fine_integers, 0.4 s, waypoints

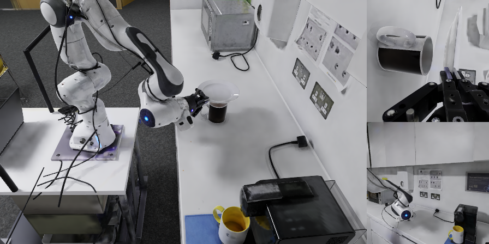R 518 -55 160, 65 70 -30, 20 22 96, 5. Camera 409 -950 819, 1 75 -66, 100 -1 0
51761,-5472,15979,8060,20758,15254,452

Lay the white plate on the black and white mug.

51943,-5509,15607,8212,20667,15307,0
